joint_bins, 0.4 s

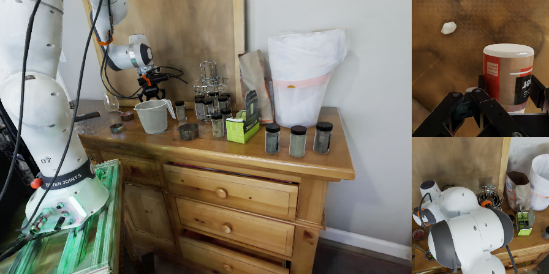R joints 27 22 33 -123 -21 139 -22, 288 489 45, 1 0 -100, -99 -12 -1, 52. Camera 238 -591 373, 24 86 -44, 94 -32 -11

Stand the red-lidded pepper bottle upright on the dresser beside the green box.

112 130 141 121 118 133 78 35
